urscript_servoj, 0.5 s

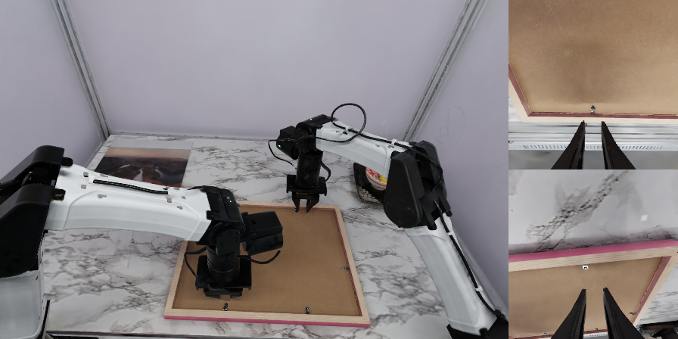R joints 36 141 128 -82 -2 41, 364 -129 52, -8 -4 -100, -9 -100 4, 23. L joints -71 111 82 -62 1 -74, 111 62 61, -1 0 -100, 4 -100 0, 22. Camera -167 24 640, 76 -2 -65, 1 -100 4
servoj([0.6356, 2.4638, 2.2312, -1.4378, -0.0296, 0.7188]) # right
rq_move(191) # right
servoj([-1.2311, 1.9337, 1.4262, -1.0738, 0.0260, -1.2843]) # left
rq_move(193) # left

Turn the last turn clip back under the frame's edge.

servoj([0.6691, 1.9531, 1.8127, -1.2244, -0.0072, 0.7425]) # right
rq_move(147) # right
servoj([-1.0557, 1.6150, 1.3965, -1.1409, 0.0584, -1.1300]) # left
rq_move(145) # left
